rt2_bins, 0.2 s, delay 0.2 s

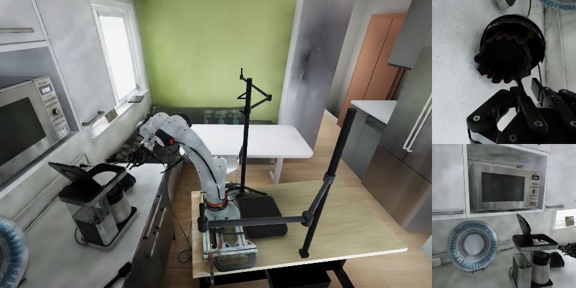R 573 -325 114, 59 60 -54, 63 7 77, 22. Camera 79 891 976, -8 -86 -50, -100 9 0

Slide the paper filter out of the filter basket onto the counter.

0 128 128 128 129 128 129 190
